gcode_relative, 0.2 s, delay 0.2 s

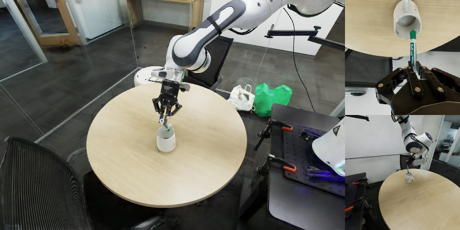R 647 110 220, -2 61 -79, -100 1 3, 17. Camera 404 554 741, 29 -66 -70, -92 -40 -1

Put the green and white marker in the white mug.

G91 G1 X0.4 Y0.0 Z0.4 A0.0 B0.0 C0.0 S0.0
